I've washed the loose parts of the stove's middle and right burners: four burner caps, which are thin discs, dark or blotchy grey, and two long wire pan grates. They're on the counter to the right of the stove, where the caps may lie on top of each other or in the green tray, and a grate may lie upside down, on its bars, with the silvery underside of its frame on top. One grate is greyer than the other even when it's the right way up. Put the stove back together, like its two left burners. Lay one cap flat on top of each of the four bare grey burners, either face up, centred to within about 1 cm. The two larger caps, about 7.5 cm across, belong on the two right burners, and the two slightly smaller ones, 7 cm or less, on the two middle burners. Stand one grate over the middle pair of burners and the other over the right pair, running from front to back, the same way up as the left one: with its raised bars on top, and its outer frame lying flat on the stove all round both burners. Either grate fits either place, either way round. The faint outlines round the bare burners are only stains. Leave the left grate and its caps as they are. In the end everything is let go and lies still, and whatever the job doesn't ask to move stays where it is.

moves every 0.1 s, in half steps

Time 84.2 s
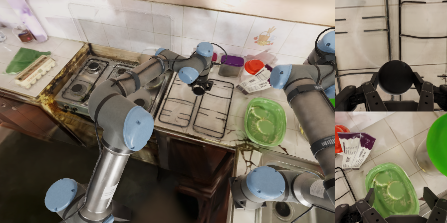C557 R642665387525594524569500428087 L538710419503600507594499465065

L448522545500494500490
L388548591499490502490
L324574628499484502490
L267596648499480502490
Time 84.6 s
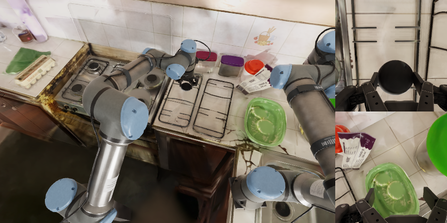C557 R642665387525594524569500428087 L516719437503600508596500472065

L334570595500486500490
L308576590500486500490
L258590592500482500490
L282576579499484502490
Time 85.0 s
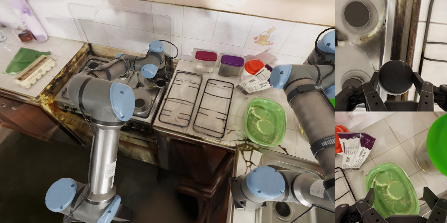C557 R642665387525594524569500428087 L476733456502600509598500482065

L274578555497482501490
L238588541497480501490
L267578534498482499490
L287572508500484500490
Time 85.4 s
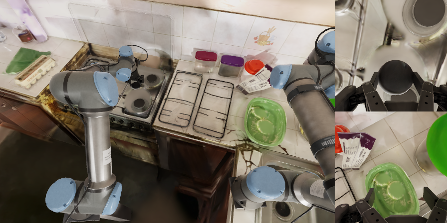C557 R642665387525594524569500428087 L435746463501600508600500493065

L274574490500484500490
L299564489499484502490
L331556474498488499490
L344552467498488499490
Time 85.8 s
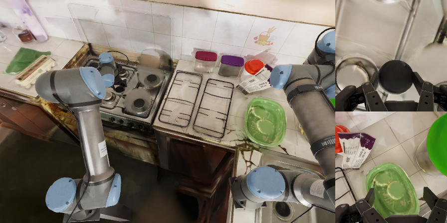C557 R642665387525594524569500428087 L400756461500600508600500502065

L320558457498486499490
L395536469500490500490
L455520482
L490510493
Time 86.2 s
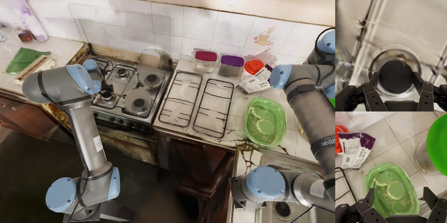C557 R642665387525594524569500428087 L381761456499600509600500508065

L499504497
L502504496
L502506496
L502504496
L501504498
hold
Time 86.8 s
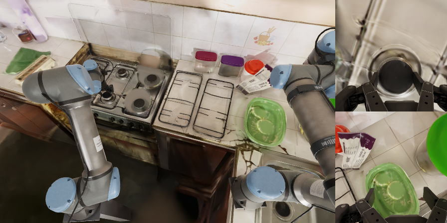C557 R642665387525594524569500428087 L381762456500600508600500508065

hold
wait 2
L500500500500500500522
L500500500500500500522
L500500500500500500522
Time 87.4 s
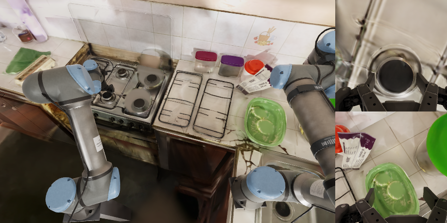C557 R642665387525594524569500428087 L381762456500600508600500508082

L500500500500500500512
L503478499
L505454498500502500500
L530432493499512502500
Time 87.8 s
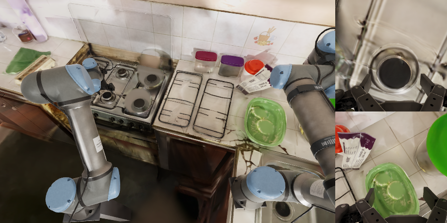C557 R642665387525594524569500428087 L382757455500600508600500507087

L554428487499520502500
L577428481499528502460
L583426478500530500460
L591426477500532500460
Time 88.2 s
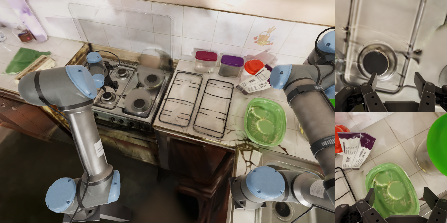C557 R642665387525594524569500428087 L396745452500600507599500490062

L591424477500532500471
L556452486500520500486
L523476494500508500494
hold
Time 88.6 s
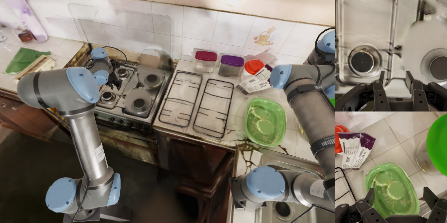C557 R642665387525594524569500428087 L405737450501600507598500479040

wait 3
L508496502500504500500
L536490505500518500500
L577480508499536502500
L620470507499552502500
L651462503499566502500
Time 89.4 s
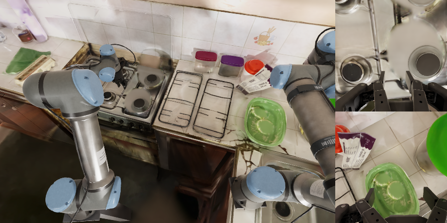C557 R642665387525594524569500428087 L420733450502600506590501456040

L679456493497578501500
L701450481497588501500
L715446466497594501500
L718444452497596501500
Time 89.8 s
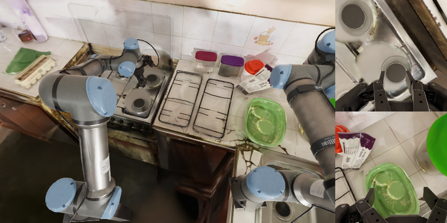C557 R642665387525594524569500428087 L456723446504600503553501415040

L716442438497596501500
L705444425499592502500
L686448418499584502500
L665452416499576502500
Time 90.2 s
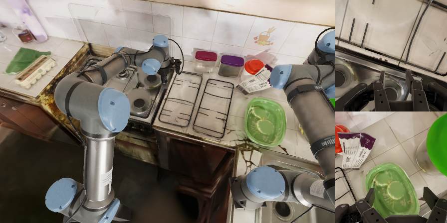C557 R642665387525594524569500428087 L493713433504600500498500400040

L635458425498564499500
L599472438498548499500
L560484461498530499500
L527494482500512500500
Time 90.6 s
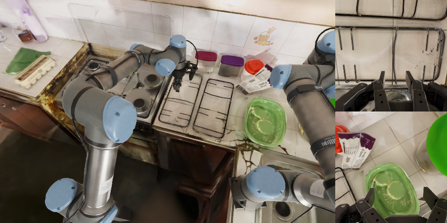C557 R642665387525594524569500428087 L510708423504600498471499404040

L508500497
hold
hold
hold
L506548501
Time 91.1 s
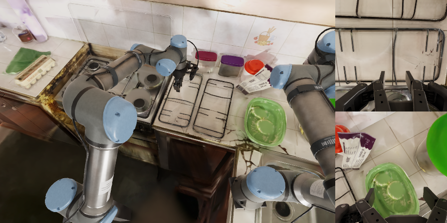C557 R642665387525594524569500428087 L510708423504600498470500405040

L513630497
L513664493
L508606493
L502532496
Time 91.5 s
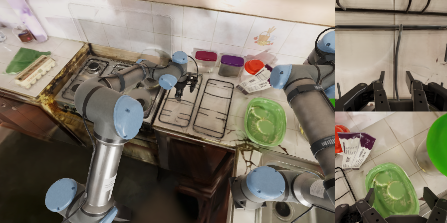C557 R642665387525594524569500428087 L512729422504600498470499405040

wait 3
L501512498
L501524498
L502528501
L500524500
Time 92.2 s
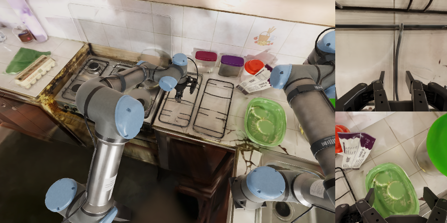C557 R642665387525594524569500428087 L512733422504600498470499405040

L500520500
L501514498499502502460
L501508498499502502460
L500502500500502500462
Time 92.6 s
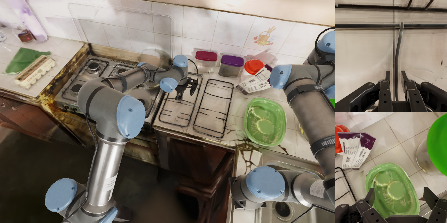C557 R642665387525594524569500428087 L512735422503600498469499405014

L499500502500500500478
L499500502500500500493
L500500500500500500493
L502500501500500500493
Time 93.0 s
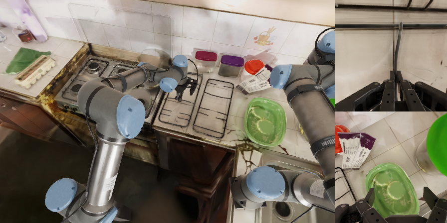C557 R642665387525594524569500428087 L512735422503600498469499405007

L502500501
L500500500
hold
hold
L500476500
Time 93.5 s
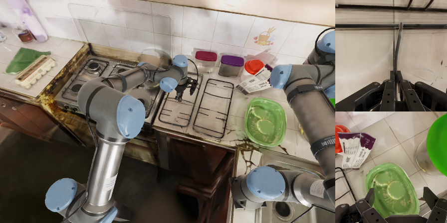C557 R642665387525594524569500428087 L512735422503600498469499405007

L500452500
L494428499
L487422500
L450420488504498502493
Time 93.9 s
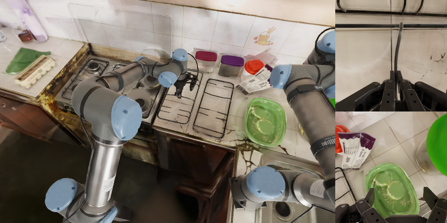C557 R642665387525594524569500428087 L510724421503600497469498405007

L420416481
L435444482
L473474495
hold
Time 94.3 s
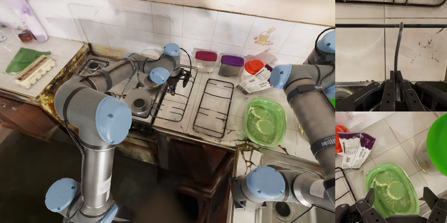C557 R642665387525594524569500428087 L501715419502600499470499405007

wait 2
L481504519
L422518568
L337536630501500503493
L250552673
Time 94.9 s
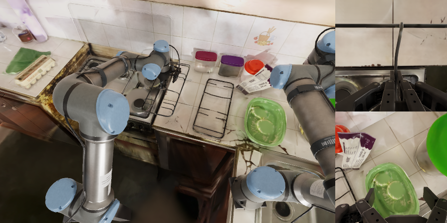C557 R642665387525594524569500428087 L483719433501600499470499405007

L318538618
L279544616
L229554613502498501493
L254546599
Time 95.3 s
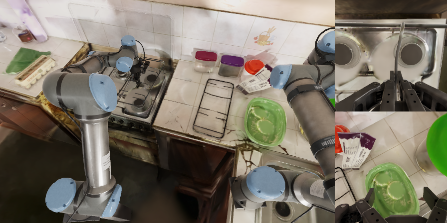C557 R642665387525594524569500428087 L437729456500600499471500404007

L264544566
L254544549
L281538541
L341530517
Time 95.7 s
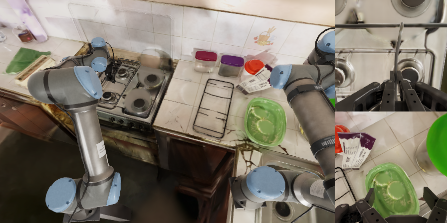C557 R642665387525594524569500428087 L399736464500600500471500404007

L396518510
L410516508
L480502503
hold
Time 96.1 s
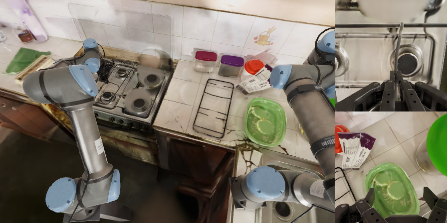C557 R642665387525594524569500428087 L387738465500600500471500404007

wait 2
L499546520
L498632548
L497670555
L500612531
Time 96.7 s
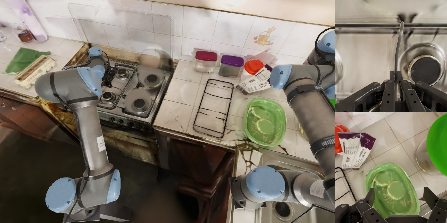C557 R642665387525594524569500428087 L386758472500600500471500404007

L500534509
hold
hold
hold
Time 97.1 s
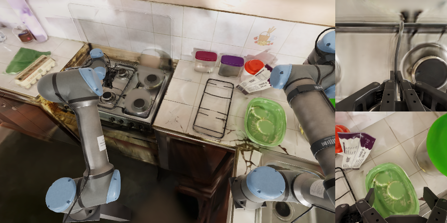C557 R642665387525594524569500428087 L386760473500600500471500404007

L500500500500500500515
L500500500500500500515
L500500500500500500515
L500500500500500500505
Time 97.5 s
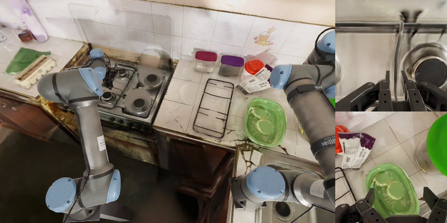C557 R642665387525594524569500428087 L386760473500600500471500404022

L501478498
L501456498
L515434497499500497500
L530432493498500495500
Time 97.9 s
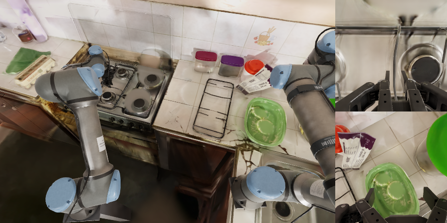C557 R642665387525594524569500428087 L388753472501600499471500404022

L561426486497502489518
L579426482496502487518
L594422479496504482516
L594424479494502481500
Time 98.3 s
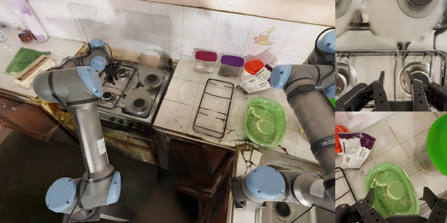C557 R642665387525594524569500428087 L402740469510599496470499405040

L558450487497502489500
L525478495
L500496500
hold
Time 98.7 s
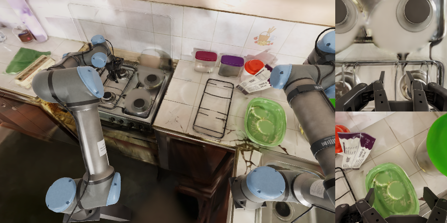C557 R642665387525594524569500428087 L408736467514599495469499405040

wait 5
L521496506
L588486521501500498500
L684472536501500494500
L782460532502500492500
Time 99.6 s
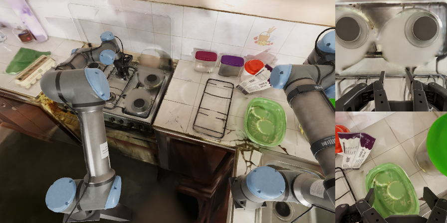C557 R642665387525594524569500428087 L429732472515599496469501405040

L705474517
L745468495500502496500
L808458465497502492500
L776462466497502492500
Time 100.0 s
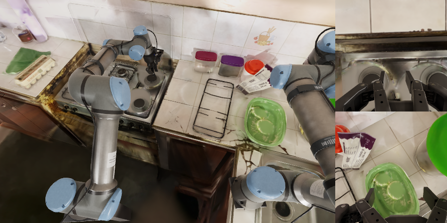C557 R642665387525594524569500428087 L480724470519598496468502405040

L773462431496500491500
L802456392496502491500
L767462401496502494500
L730468384495502493500
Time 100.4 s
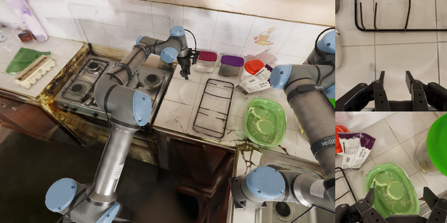C557 R642665387525594524569500428087 L527716454524597494468502405040

L719466367492502494500
L691472382495502493500
L629482406495502497500
L579490437
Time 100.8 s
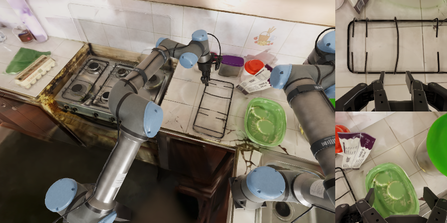C557 R642665387525594524569500428087 L558711434527596491467500406040

L569486448
L516504486
L500506500
L500506500
L500504500
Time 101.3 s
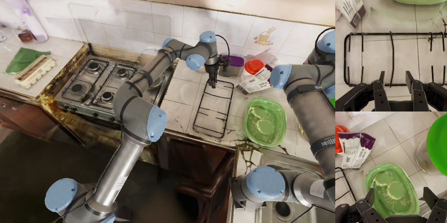C557 R642665387525594524569500428087 L563710430527596490466500406040

hold
hold
hold
L515542497499500497500
L545616487501500494500
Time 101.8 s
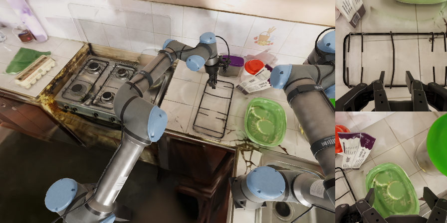C557 R642665387525594524569500428087 L565714430528595490467500406040

L554648478501500494500
L534596482
L510530494
hold
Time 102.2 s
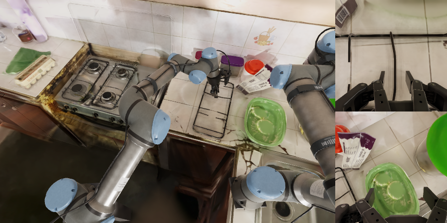C557 R642665387525594524569500428087 L570730428530595490467501406040

hold
hold
hold
L503510499
L506522496
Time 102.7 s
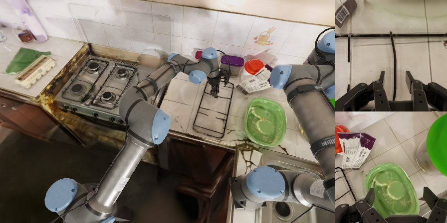C557 R642665387525594524569500428087 L571731428530595490467501406040

L508526497
L508522497
L505518498
L505510498500500500460
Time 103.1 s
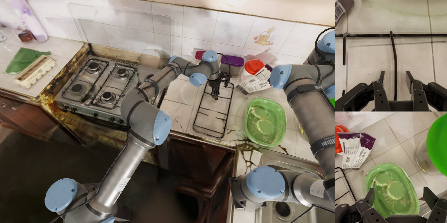C557 R642665387525594524569500428087 L572734427530595490467501406039

L503504499500500500460
L500502500500500500462
L500500500500500500478
L500500500500500500493
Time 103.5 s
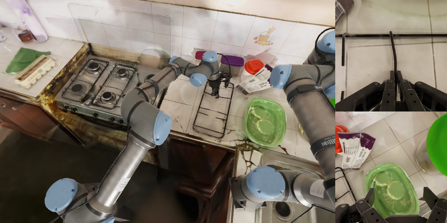C557 R642665387525594524569500428087 L572735427530595490467501406007

L500500500500500500493
L500500500500500500493
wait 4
L500476500
L500450500
L494428499
L487418500
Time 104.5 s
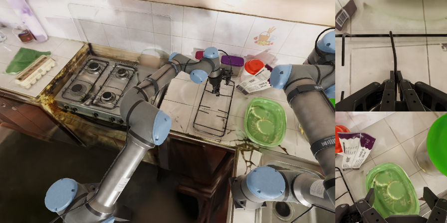C557 R642665387525594524569500428087 L571727427530595490467500406007

L450416492501498498493
L417414487500496500493
L397412481
L398408484500496500493
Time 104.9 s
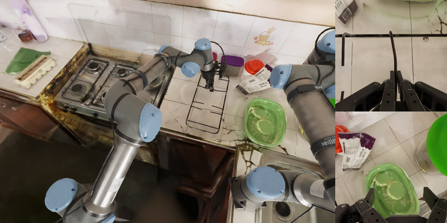C557 R642665387525594524569500428087 L557713424530595490468499405007

L436442490
L472470497
L502496501
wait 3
L477504519
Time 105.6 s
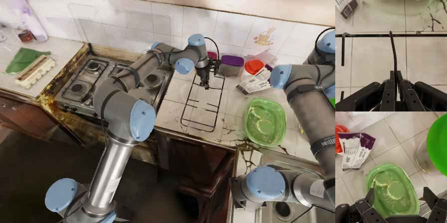C557 R642665387525594524569500428087 L551708423530595490469500405007

L410522571
L313548633502498501493
L225568674
L302546614
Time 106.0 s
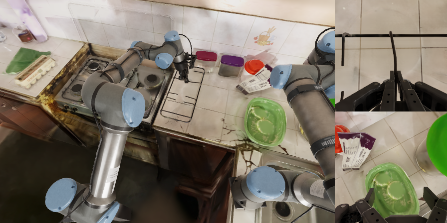C557 R642665387525594524569500428087 L517717446530595491470500405007

L275548605501498503493
L239556598
L265550586
L295542554499498497493
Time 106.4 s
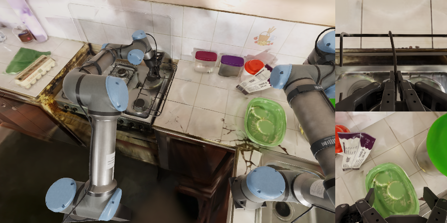C557 R642665387525594524569500428087 L477726461529595491471500404007

L315538536
L309538535
L417514513
L479502502
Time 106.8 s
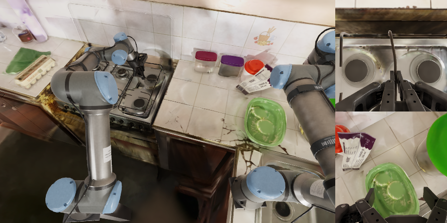C557 R642665387525594524569500428087 L452731466530595491471500404007

L498498499
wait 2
L503534517
L512616551500502500493
L523694577500504500493
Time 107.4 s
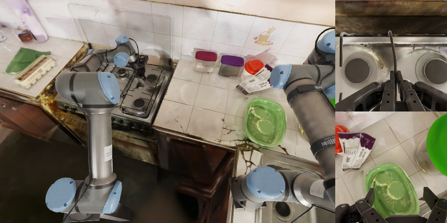C557 R642665387525594524569500428087 L453742472530595491471500404007

L524688564
L512604529
L504530506
hold
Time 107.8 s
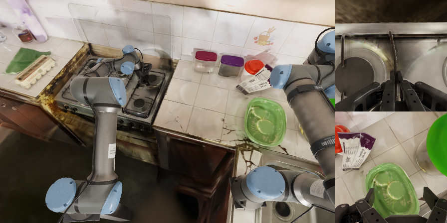C557 R642665387525594524569500428087 L456761478530595490470500405007

hold
hold
L500502500500500500515
L500500500500500500515
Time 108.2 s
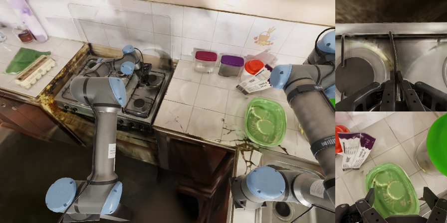C557 R642665387525594524569500428087 L456761478530595490470500405012

L500500500500500500515
L500500500500500500505
L500478500
L500454500
